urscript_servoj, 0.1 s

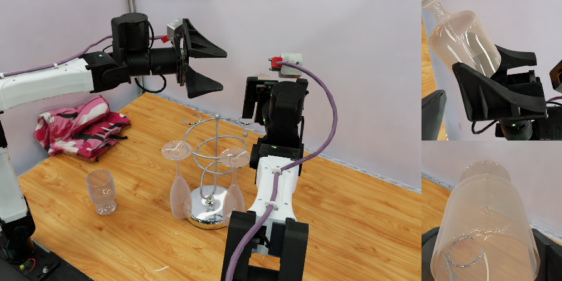R joints 20 87 72 19 -14 3, 456 -94 353, 83 56 6, 56 -82 -5, 67. L joints -26 92 89 1 21 -73, 415 10 410, 69 -72 -3, -18 -21 96, 92. Camera -237 -397 820, 66 43 -62, 55 -84 0
servoj([0.3464, 1.5172, 1.2593, 0.3331, -0.2476, 0.0555]) # right
rq_move(72) # right
servoj([-0.4500, 1.6097, 1.5618, 0.0222, 0.3666, -1.2659]) # left
rq_move(2) # left

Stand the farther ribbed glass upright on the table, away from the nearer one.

servoj([0.2493, 1.3885, 1.2735, -0.1074, -0.2371, 0.0533]) # right
rq_move(114) # right
servoj([-0.5000, 1.5779, 1.5576, -0.1326, 0.2750, -0.8092]) # left
rq_move(0) # left
